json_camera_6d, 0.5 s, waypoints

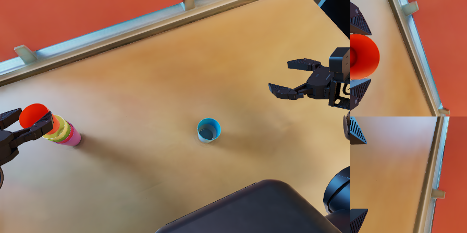R 336 -142 725, -60 -32 74, 68 -69 25, 108. L -376 -6 579, 8 -48 87, 99 11 -4, 78. Camera 766, 0 -36 -93
{"right": {"position": [0.336, -0.142, 0.725], "rotation": [-0.432, -0.649, -0.626, 0.677, -0.692, 0.250], "gripper": 0.108}, "left": {"position": [-0.376, -0.006, 0.579], "rotation": [0.077, -0.869, -0.489, 0.994, 0.108, -0.035], "gripper": 0.078}}

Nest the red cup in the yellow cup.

{"right": {"position": [0.336, -0.142, 0.725], "rotation": [-0.432, -0.649, -0.626, 0.677, -0.692, 0.250], "gripper": 0.108}, "left": {"position": [-0.373, 0.016, 0.634], "rotation": [0.075, -0.870, -0.487, 0.993, 0.110, -0.043], "gripper": 0.036}}
